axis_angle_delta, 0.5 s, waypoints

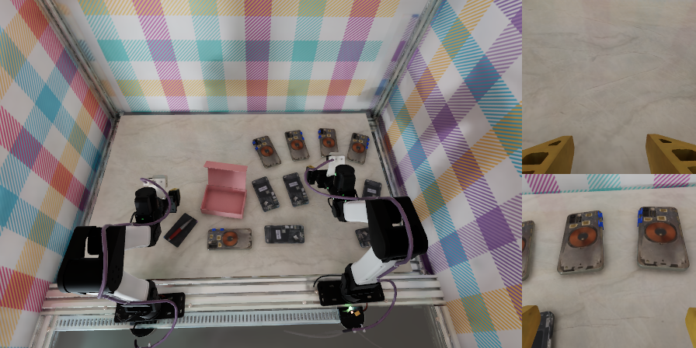R 414 -287 91, 90 5 -43, 3 -100 -6, 93. L 368 281 61, 85 -7 -53, -6 -100 3, 46. Camera -123 7 965, 51 -6 -86, -8 -100 2

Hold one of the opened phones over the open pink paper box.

right position: 7.1 3.9 -0.8; rotation: -0.24 0.95 0.22 12.2
left position: -5.3 -0.9 0.5; rotation: 0.16 0.25 -0.96 17.6; gripper: 3.2
